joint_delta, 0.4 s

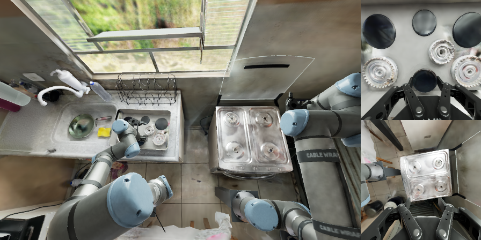R joints -92 -77 -104 -89 90 -83, 391 -449 411, 0 0 -100, 99 -16 0, 80. L joints -59 -90 -140 -39 90 32, 370 366 127, 0 1 -100, -4 -100 -1, 70. Camera 145 -1 1083, 37 9 -93, 3 -100 -8

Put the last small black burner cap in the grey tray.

R500500500500500500501 L498480494523502501511
